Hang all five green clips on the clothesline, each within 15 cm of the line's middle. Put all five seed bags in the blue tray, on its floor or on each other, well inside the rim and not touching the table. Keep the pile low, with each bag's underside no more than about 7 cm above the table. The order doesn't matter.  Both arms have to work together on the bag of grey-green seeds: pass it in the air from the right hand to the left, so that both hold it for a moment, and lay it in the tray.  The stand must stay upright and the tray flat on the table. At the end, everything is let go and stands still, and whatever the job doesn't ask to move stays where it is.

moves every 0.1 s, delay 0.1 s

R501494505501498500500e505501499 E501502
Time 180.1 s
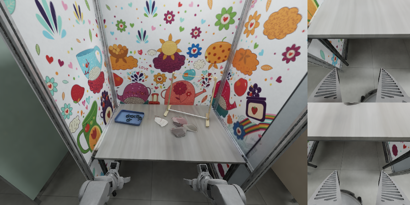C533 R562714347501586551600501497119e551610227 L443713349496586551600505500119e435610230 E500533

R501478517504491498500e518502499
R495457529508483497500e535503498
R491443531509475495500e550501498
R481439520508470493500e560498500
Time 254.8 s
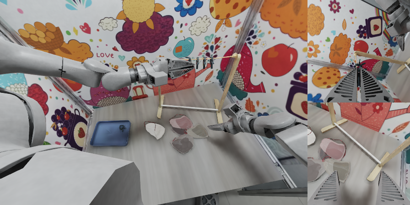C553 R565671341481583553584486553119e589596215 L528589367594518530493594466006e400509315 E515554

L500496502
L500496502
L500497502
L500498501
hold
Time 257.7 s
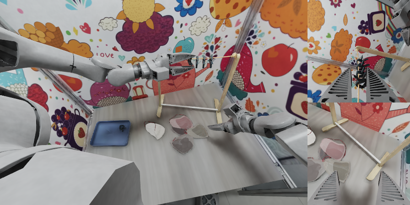C553 R565671341481583553584486553119e589596215 L530591377594516531495594467043e406511321 E515554

hold
hold
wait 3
L498498495
L495496490
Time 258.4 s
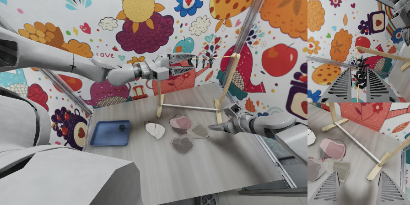C553 R565671341481583553584486553119e589596215 L530591376594516531495594467044e405511320 E515554

L495494488
L495494490
L495495490
L496496491
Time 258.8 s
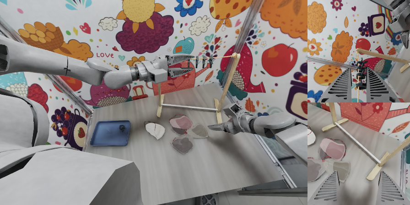C553 R565671341481583553584486553119e589596215 L527589371594515531496594467044e401511316 E515554

L497497493
L497498493
L498499495
L498494496
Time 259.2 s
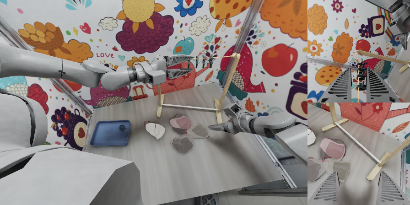C553 R565671341481583553584486553119e589596215 L526588369594515531496594467044e398511313 E515554

L497490494
L497486494
L497485493
L498487494
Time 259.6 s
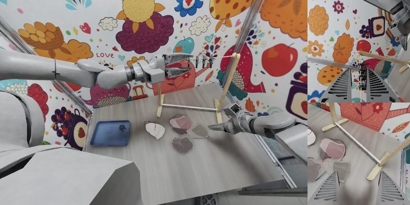C553 R565671341481583553584486553119e589596215 L525585367594516531495594466044e395510309 E515554

L500491496
L501497497
L501501497
L501501497
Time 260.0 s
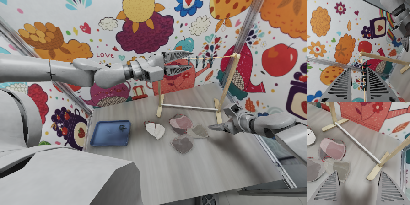C553 R565671341481583553584486553119e589596215 L524581367594515532496594467044e392510306 E515554

L501501497
L501501497
L501501497
hold
hold
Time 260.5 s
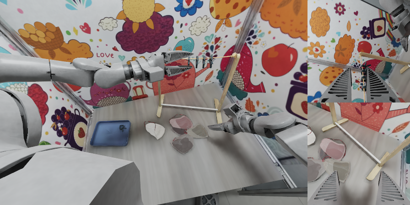C553 R565671341481583553584486553119e589596215 L525582366594516531495594467044e392510306 E515554

hold
L497508501499500502500e500500499
L488531506497499508500e501502501
L474562512495497515500e503504504
L459591515492495522500e505507508
